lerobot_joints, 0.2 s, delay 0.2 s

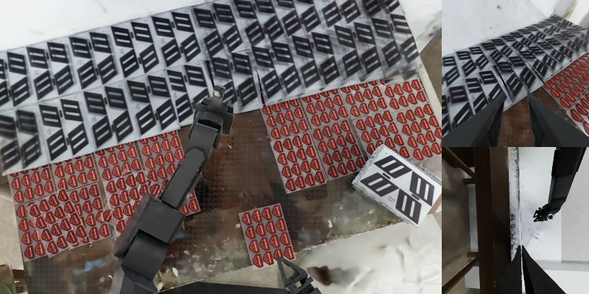R joints -1 46 69 -92 67 -37 20, 257 -125 18, 76 65 -6, 5 3 100, 1. L joints 42 -4 -31 64 21 12 -45, 663 73 137, 80 -19 -58, -24 -97 -1, 39. Camera 178 34 1373, 28 2 -96, 8 -100 0
{"right_j1.pos": -0.7, "right_j2.pos": 46.2, "right_j3.pos": 68.8, "right_j4.pos": -92.5, "right_j5.pos": 66.9, "right_j6.pos": -36.7, "right_j7.pos": 19.6, "right_grip.pos": 1, "left_j1.pos": 42.4, "left_j2.pos": -4.2, "left_j3.pos": -31.0, "left_j4.pos": 63.9, "left_j5.pos": 21.1, "left_j6.pos": 11.5, "left_j7.pos": -45.0, "left_grip.pos": 39}

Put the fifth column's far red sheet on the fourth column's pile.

{"right_j1.pos": -6.5, "right_j2.pos": 51.8, "right_j3.pos": 65.0, "right_j4.pos": -100.8, "right_j5.pos": 55.8, "right_j6.pos": -28.6, "right_j7.pos": 12.3, "right_grip.pos": 0, "left_j1.pos": 42.4, "left_j2.pos": -4.2, "left_j3.pos": -31.0, "left_j4.pos": 63.9, "left_j5.pos": 21.1, "left_j6.pos": 11.5, "left_j7.pos": -45.0, "left_grip.pos": 40}
